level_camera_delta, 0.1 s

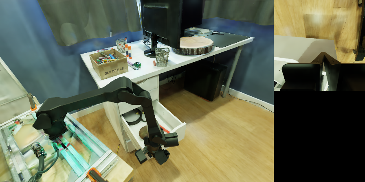R 22 710 443, -5 94 33, -86 13 -50, 0. Camera 436, -5 57 82, 100 8 0

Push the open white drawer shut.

R500505501500501500500
